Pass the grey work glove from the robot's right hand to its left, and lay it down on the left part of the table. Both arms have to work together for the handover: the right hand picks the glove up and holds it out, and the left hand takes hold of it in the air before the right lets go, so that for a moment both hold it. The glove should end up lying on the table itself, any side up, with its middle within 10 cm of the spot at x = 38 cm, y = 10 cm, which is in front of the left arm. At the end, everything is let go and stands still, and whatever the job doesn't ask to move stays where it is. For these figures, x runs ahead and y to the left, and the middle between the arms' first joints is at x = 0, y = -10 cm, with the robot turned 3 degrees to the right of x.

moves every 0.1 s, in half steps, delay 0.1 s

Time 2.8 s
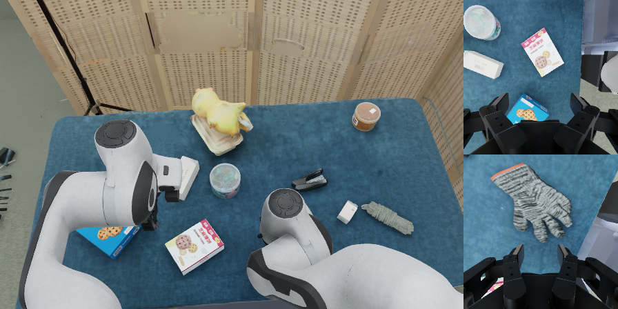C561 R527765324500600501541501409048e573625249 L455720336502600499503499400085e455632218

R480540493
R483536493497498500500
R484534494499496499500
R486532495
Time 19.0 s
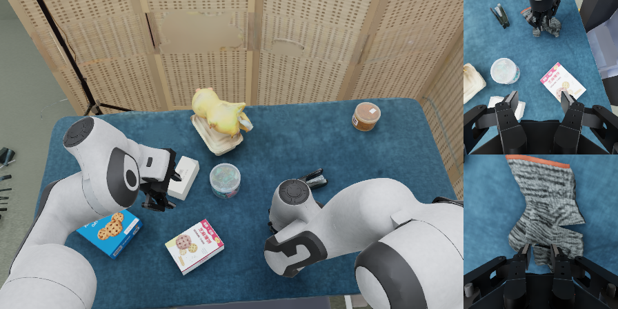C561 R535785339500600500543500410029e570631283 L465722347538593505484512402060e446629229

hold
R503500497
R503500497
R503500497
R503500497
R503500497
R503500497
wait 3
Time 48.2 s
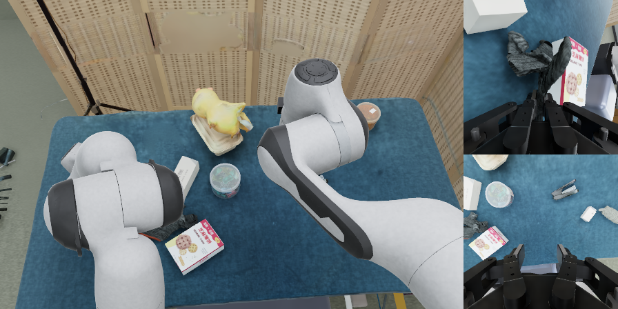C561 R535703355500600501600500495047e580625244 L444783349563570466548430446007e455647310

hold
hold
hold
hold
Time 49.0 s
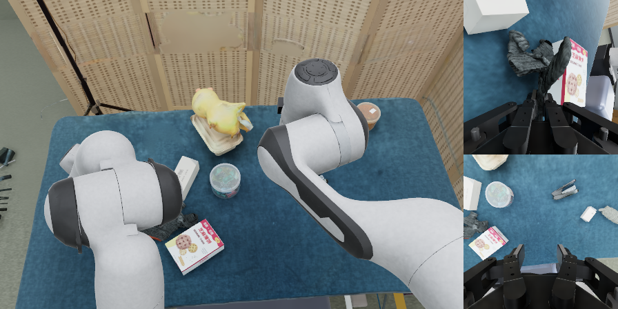C561 R535703355500600501600500495047e580625244 L444783349565568466547430447007e454648311

L500502500500500503540
L500500500500500503540
L500500500500500503540
L501498496500500500540
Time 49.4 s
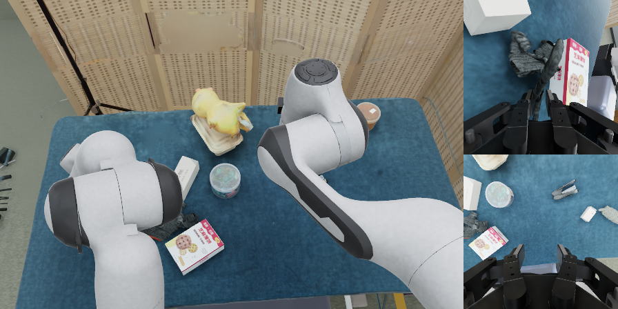C561 R535703355500600501600500495047e580625244 L444783350564570467548431446031e454648311

L502496494500500500535
L501496496500500500524
L501496496500500500512
L501496496
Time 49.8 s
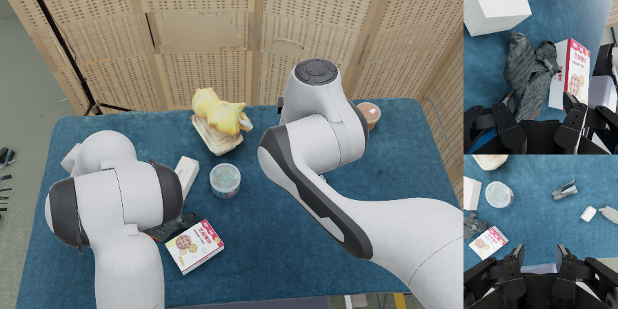C561 R535703355500600501600500495047e580625244 L444783350564570467548431446065e455648311

L500496494
L498496496
L500496497
L499494499
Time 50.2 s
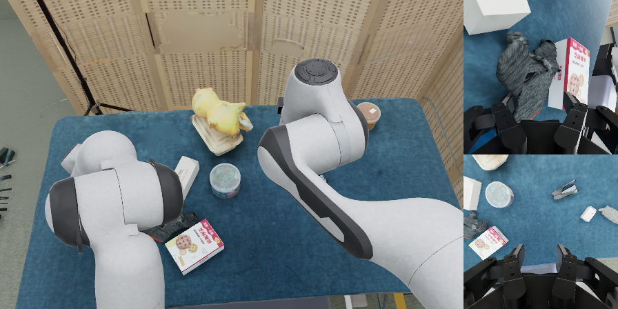C561 R535703355500600501600500495047e580625244 L444783349564569466548430446066e455648311

L500494500
L500494500
L479472511
L456448523
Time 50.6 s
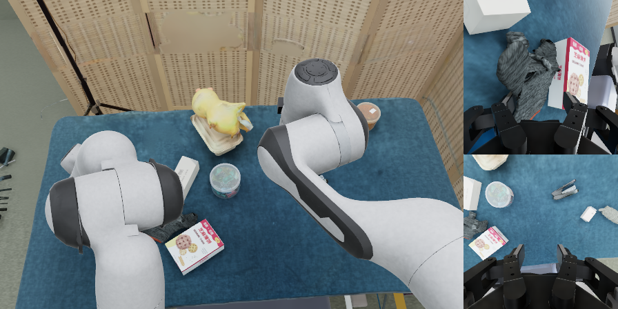C561 R535703355500600501600500495047e580625244 L444783349564570467548431446066e455647310

L445420529
L439400529
L452386521494504500500
L465380512492502501500
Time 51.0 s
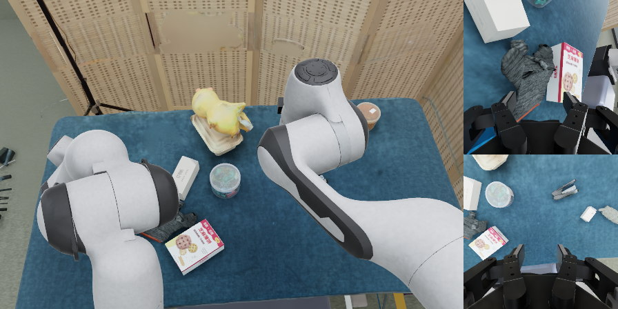C561 R535703355500600501600500495047e580625244 L438773353564570469548432444066e453645307

L476378506492502501500
L482376500490500502500
L483378498492500503500
L481378497490502505500
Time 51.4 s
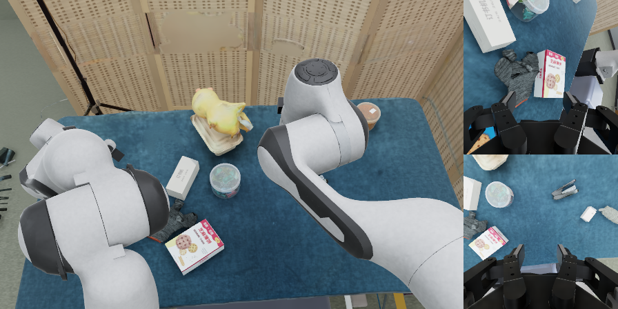C561 R535703355500600501600500495047e580625244 L435754355565569470546432444066e451638298

L484412497490502505500
L486448495490502505500
L487480494489502506500
L490498491488502508500
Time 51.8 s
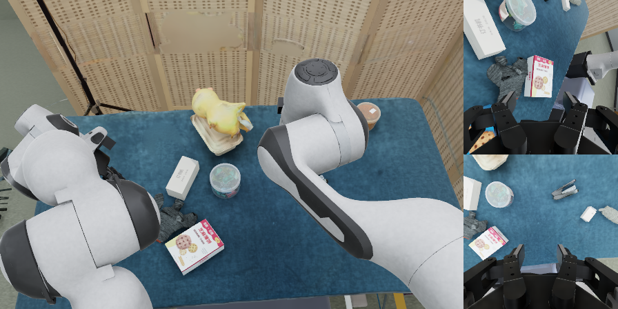C561 R535703355500600501600500495047e580625244 L435743356566569471546432443066e449634292

L490502491488502508500
L488502489488502508500
L490500494490502505500
L490500499495502503500
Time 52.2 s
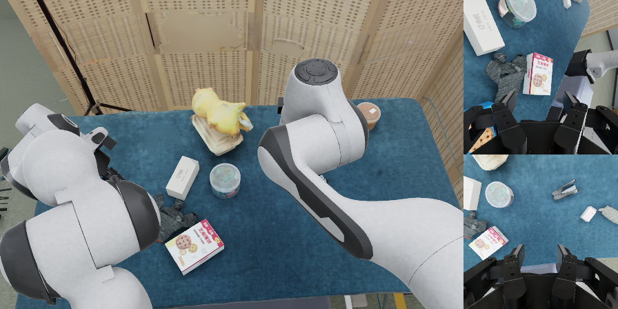C561 R535703355500600501600500495047e580625244 L434743355564569468547431445066e449634292

L492500503
L493502505
L495504503
L496504502
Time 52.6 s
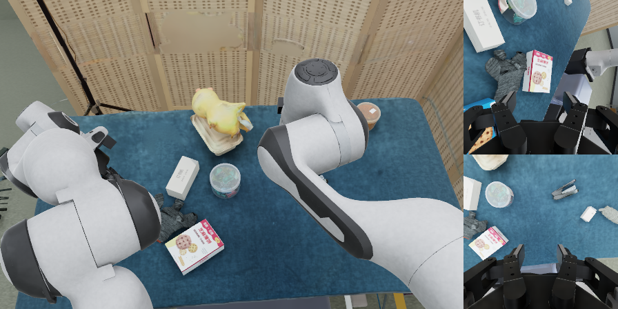C561 R535703355500600501600500495047e580625244 L433743355563570467548431446066e449635293

hold
hold
hold
hold
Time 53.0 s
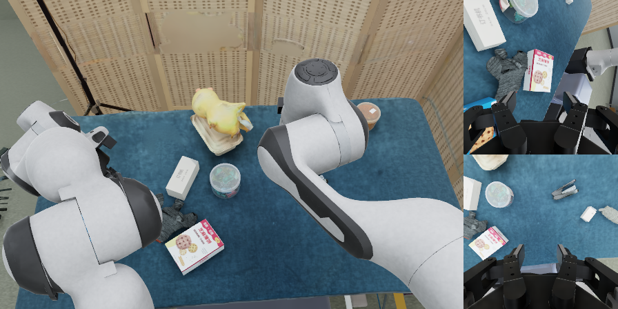C561 R535703355500600501600500495047e580625244 L433743355563570466548431446066e450635294

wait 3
L504498501
L504498501
L504498501
L504498501
L504498501
L504498501
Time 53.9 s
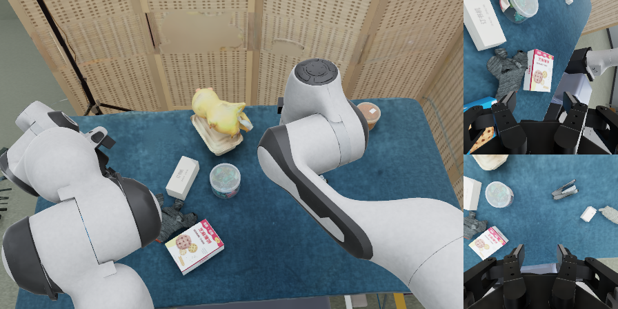C561 R535703355500600501600500495047e580625244 L433743355563570466548431446066e449635293

hold
hold
hold
hold
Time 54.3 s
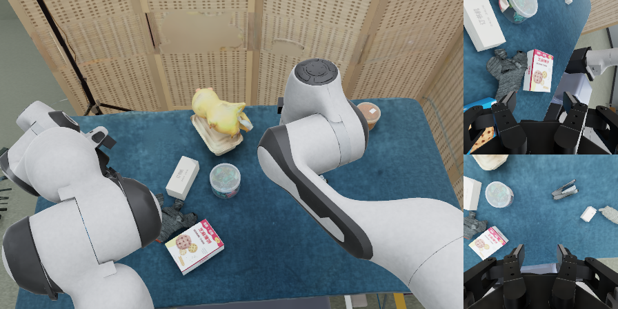C561 R535703355500600501600500495047e580625244 L433743355563570466548431446066e449635293

hold
hold
hold
hold
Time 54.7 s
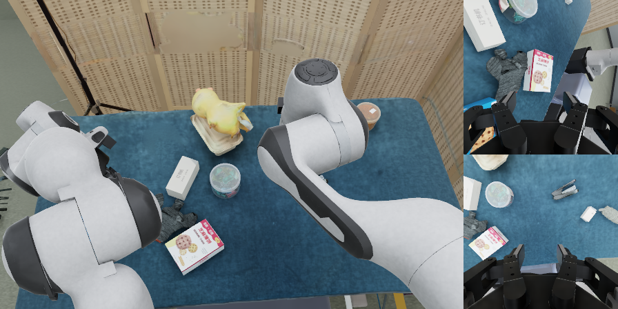C561 R535703355500600501600500495047e580625244 L433743355563570466548431446066e449635293

done
